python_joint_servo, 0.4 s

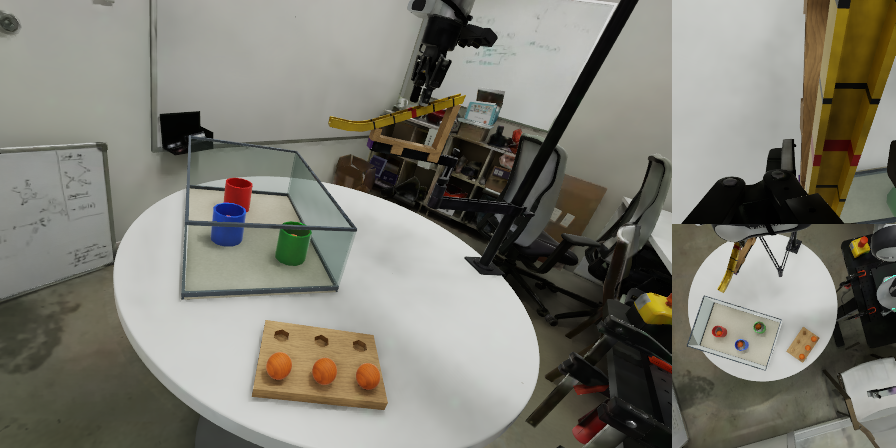R joints -21 42 -10 -66 6 108 -76, 671 -339 358, -1 0 -100, -73 68 1, 55. Camera 342 450 397, 45 -78 -44, -77 -58 25
arm.servo_j([-0.359, 0.737, -0.171, -1.150, 0.113, 1.891, -1.335])
arm.gripper.move(0.055)

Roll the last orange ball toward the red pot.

arm.servo_j([-0.355, 0.721, -0.175, -1.148, 0.109, 1.879, -1.331])
arm.gripper.move(0.054)
